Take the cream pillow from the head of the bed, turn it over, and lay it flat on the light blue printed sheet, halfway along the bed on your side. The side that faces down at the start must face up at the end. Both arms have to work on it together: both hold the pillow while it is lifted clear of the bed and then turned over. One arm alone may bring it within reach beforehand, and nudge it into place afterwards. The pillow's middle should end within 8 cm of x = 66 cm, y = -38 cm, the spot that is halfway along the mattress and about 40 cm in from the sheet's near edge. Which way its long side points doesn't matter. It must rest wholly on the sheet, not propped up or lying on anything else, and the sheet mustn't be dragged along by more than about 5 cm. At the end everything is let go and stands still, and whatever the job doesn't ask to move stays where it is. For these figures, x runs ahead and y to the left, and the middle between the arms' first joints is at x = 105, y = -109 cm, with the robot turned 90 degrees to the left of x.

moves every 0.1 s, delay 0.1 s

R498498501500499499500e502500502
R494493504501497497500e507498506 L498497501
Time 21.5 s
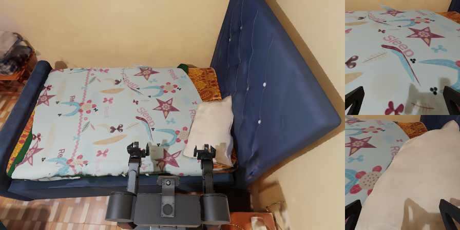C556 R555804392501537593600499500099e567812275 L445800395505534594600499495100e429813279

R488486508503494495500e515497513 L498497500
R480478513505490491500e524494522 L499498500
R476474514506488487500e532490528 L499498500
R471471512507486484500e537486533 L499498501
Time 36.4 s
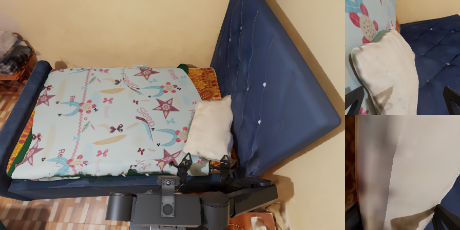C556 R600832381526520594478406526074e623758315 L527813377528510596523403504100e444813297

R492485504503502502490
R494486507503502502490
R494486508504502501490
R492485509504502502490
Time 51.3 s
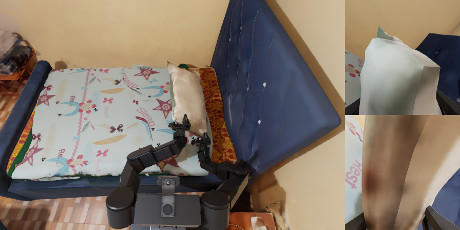C556 R557809422503488599554417488050e597773336 L516754424506479598575436481065e442772359

R474498527499497510490 L500496516495498511490
R484494522500499506490 L502499510496499507490
R487495521500499505490 L502500510496499506490
R483499522498497507490 L502503513494499508490
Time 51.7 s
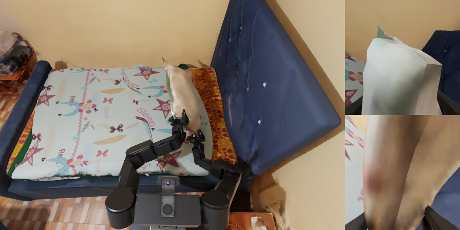C556 R547810429499490600565424493048e590776339 L513750430503482598583446487065e441763363

R475499525497497509490 L500501517494498510490
R485495521499499506490 L502503511495499507490
R487494521499499505490 L502501511495499506490
R483498522498498507490 L502503514494499508490
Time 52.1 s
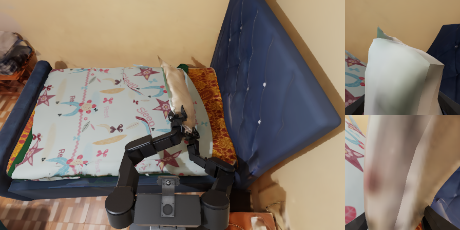C556 R536811435495494600574433499048e583778342 L509747437500486599590457494065e441755367

R475497525497498509490 L499502518494498510490
R485494521499499506490 L501503512495499506490
R486493520499499506490 L501503512495499506490
R484498520497498507490 L502505514493499508490
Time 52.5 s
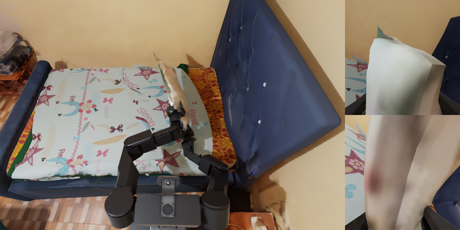C556 R525811440491496600582443505047e574780345 L506744444497489599595468500065e442745370

R476497522496498509490 L499504518493497510490
R486494520498499505490 L502503511495498506490e509487503
R489494519498499505490 L504504511495499506490
R485497519496499507490 L505507513493499508490
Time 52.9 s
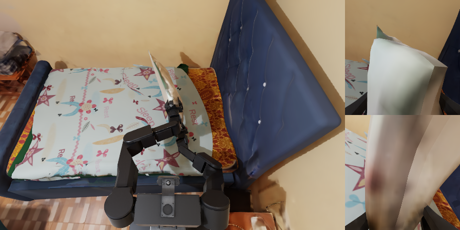C556 R513811445486499599588454512046e565780348 L502743451493494600598480506065e443736372

R478496520495498509490 L502506517493498510490
R489493518498499506490 L504506510495499506490
R492494516498500506490 L506505509495499506490
R488499514495499507490 L507510511492499508490
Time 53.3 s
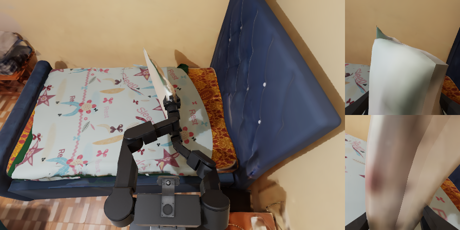C556 R501810448481502598592466519045e556780351 L498742457488498599599493511065e446728372

R479498515494498509490 L501510514492497510490
R476495514494497510490 L498509514492496510490
R479495512494497510490 L501510512492496510490
R484496510494498508490 L503510510492496508490
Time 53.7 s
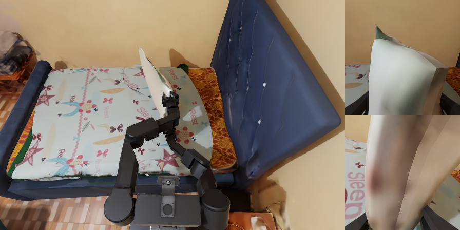C556 R487810450474506596595482526045e548779352 L494743464482504598598510518065e451720372

R484497506493498508490 L503513508491496508490
R481497502492497510490 L501514507490496509490
R483497502493497509490 L501514505492496508490
R484498498493497509490 L500516502492496508490
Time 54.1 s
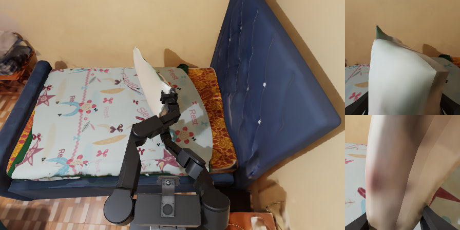C556 R474809448467511594594499533045e541778352 L490745469474510596594526523065e459715371

R484499494492496509490 L501519500490496508490
R486499493492496509490e500498502 L501518499491496508490
R487500490492496509490e503500501 L500521496491496507490e513512499
R485500486492495508490 L499523494490495507490e510515499
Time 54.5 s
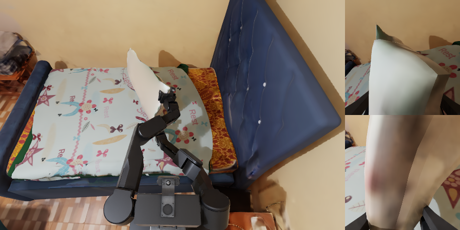C556 R462807443459515590591517538045e538779351 L485748471466515593587542525065e465714370

R487503485493496507490 L497527495491495505490
R488507480491496509490 L497532492490495506490
R487507477490495510490 L496534488489495507490
R487504478491495509490 L496532488490495507490e502517500
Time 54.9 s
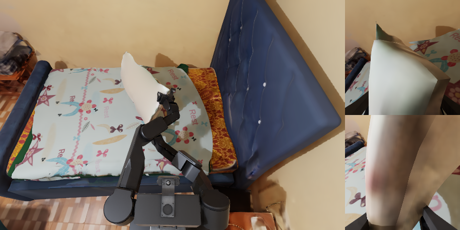C556 R453807435451519585585531542044e537782349 L481754469457520588579555526065e467717370

R490506477491496509490 L498533486490496506490e498519501
R492512475490496508490e508510492 L493539484489495503490
R489513469490495509490e508511491 L489541482488494505490
R497509483495496504490 L495529488492497503490
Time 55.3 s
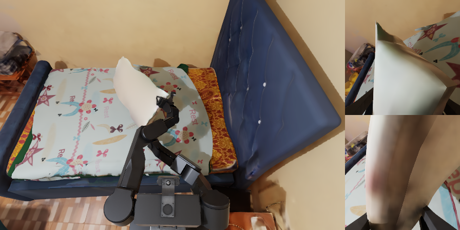C556 R444806423443522579577548542043e536786345 L478762465448524582570567524064e468721370

R499510482495497504490 L497530486492497503490e492517502
R496512476493496505490 L495537481490496504490e489521502
R493518467490495507490 L489550478486495502490
R498516477493497505490 L492539483490496501460
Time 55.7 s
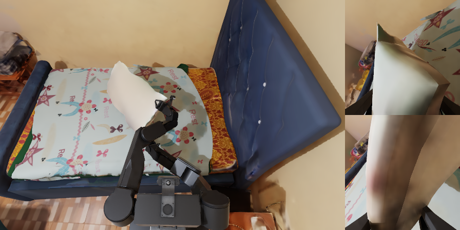C556 R439807414437523574570558542043e536789342 L474769461442524578561576522062e466725370

R500512483493498504490e509505496 L497535484491498502460
R500512481492498505490e509505496 L495536483490497503460e491521500
R497514474491496506490 L493543479488496504490e488527500
R503521481493497502490 L493541483489496498490
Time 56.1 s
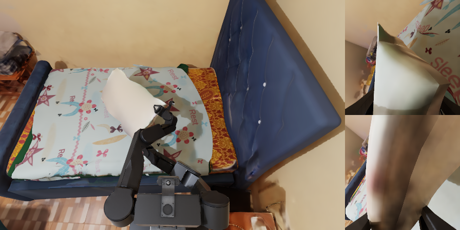C556 R434807405432525569563568537043e535792339 L471779456437525573552584516062e464730370

R504522482493498503490 L495541483490496499490
R505518484492498504490 L497539483490497501490
R503519480491498505490 L496545481488496502490e495529496
R506518486493499503490e510505495 L499537484491497500490e493528496
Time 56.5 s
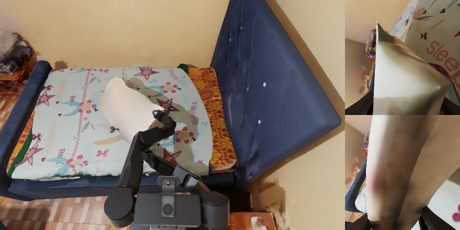C556 R431811396428527564557575532042e535796335 L468791451433530568547588508061e463737370

R508523491492500501490e510503497 L499540486490497497490
R507522490493499502490 L496538487490496499490
R508521491492500503490 L497540487490496500490
R510523492493501502490 L500536488491496499490e503526492
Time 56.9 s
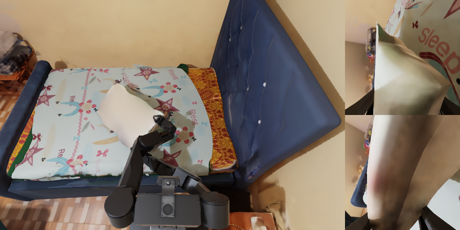C556 R430815390426531560554581524042e536797332 L468803448432534565543590498061e462745369

R510521497494502501490 L502532490492497498490e503524492
R510521499494502500490e508500501 L499529492493496496490
R511524499494502499490e509500502 L497527491494495497490
R510526497495500497490 L498526490494495496490
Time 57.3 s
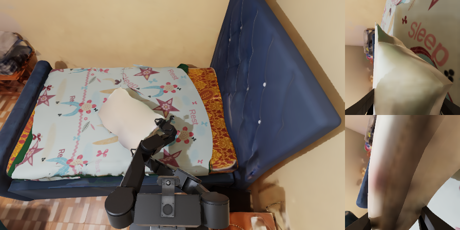C556 R430817389426531560550585517041e536798330 L470812446432537564539591489060e464752366

R511527497496500497490 L497523491495495496490
R511527497495500497490 L498523490495496496490
R511528497495500497490 L498523490495496496490
R511527497495500498490 L499522490495496496490
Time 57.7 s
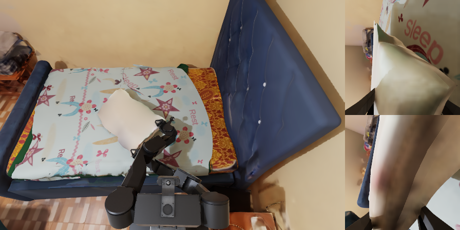C556 R430818389426532559550585515040e536798331 L470815446432538563539591487059e467755364

R512528496495501497490e510500502 L498522490495496496490
R512530496495501497490e510500502 L499523489495496496490
R513529497497499496490 L498518490496495496490
R514528499498500496490 L497513492497495495490
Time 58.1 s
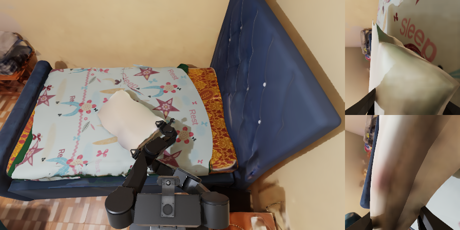C556 R429818388426533559548587512039e536798332 L471819445432539562538591484059e469757363

R514528499498500495490 L497513491497495495490
R514527499497500495490 L499513491497495495490
R514527499497500496490 L499513491497496495490
R514527499498500496490 L498513491497495495490
R513524500498500496490 L499511493497497497490
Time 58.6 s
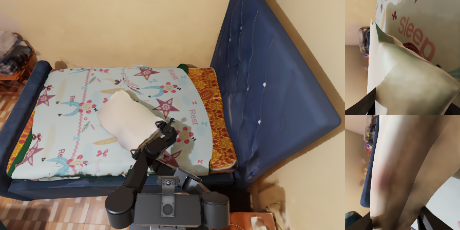C556 R429819388425533558547587513039e536798332 L471820445432541560540590485059e470757363

R511521500498501496490 L499509494498498499490
R511518501498502497490 L498506496
R511515503498502497490 L498504497
R511513504498502497490 L498503498
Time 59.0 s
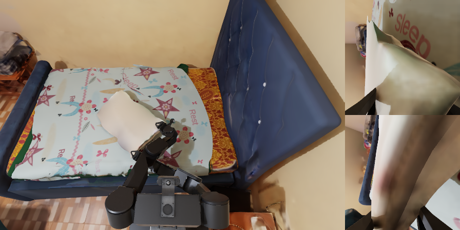C556 R429821386425533557548587513038e537798332 L471821444431542559542590484059e471758362

R511513504498502497490 L498502499
R510513504498502497490 L498502499
R510513504499502498490 L497502499e495502500
R510513504499502498490 L497502499e495502501
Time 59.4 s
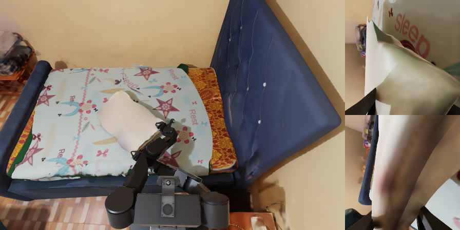C556 R429821386425534556548587513038e537798332 L471822443431542559542590484059e471758362

R510513504498502497490 L497502498
R510512504498502497490 L497500500
R510512505499502498490 L497500500
R510511505499502498490 L497500500
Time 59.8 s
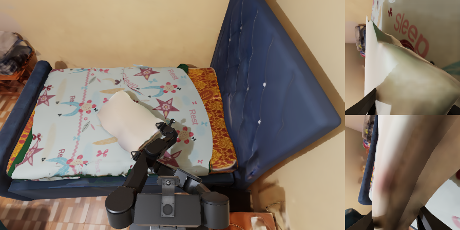C556 R429821386425534556549586513038e537798332 L471822443431543559542589484058e470759362

R510512505499502498490 L497500500
R510512505499502498490 L497500500
R510512505499502498490 L497500500
R510512505499502498490 L497500500
R510512505499502498540 L497500500499499500540
R510512505499502498540 L497500500499499500540
R510511505499502497540 L496498501501499500536
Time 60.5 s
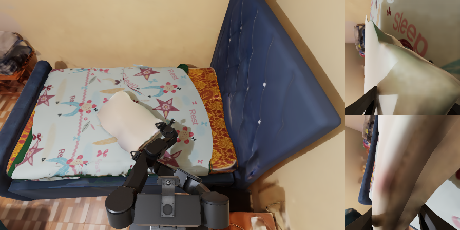C556 R431823387425534557549586512054e537798332 L471824442431545557543589482075e470759362

R502503500499500499535 L497491507503502501515
R489490494500498503522 L498489508503502501500
R488488494500498503511 L498489508
R490490495 L503490506
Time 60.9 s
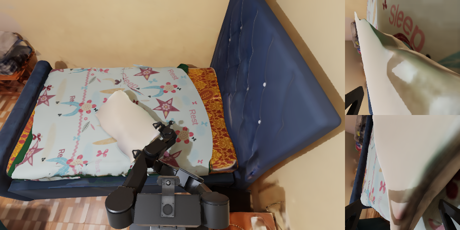C556 R435827389429538559553584510098e540798332 L469825441430545555543589482101e469760362

R494493497 L504494504
R498498498 L504498501
L503500500
R510499492500502500500 L512499492500502500500
